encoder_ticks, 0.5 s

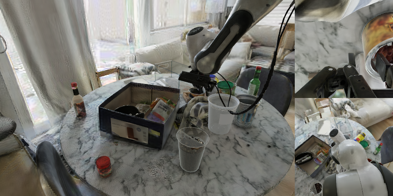R joints -13 34 -3 -106 -33 144 93, 627 -232 64, 2 -36 -93, 99 12 -2, 35. Camera 120 519 491, 71 -53 -46, -62 -79 -3
1896,2437,2018,843,1669,3681,3109,35

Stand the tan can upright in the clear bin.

1895,2447,2016,844,1666,3703,3112,0
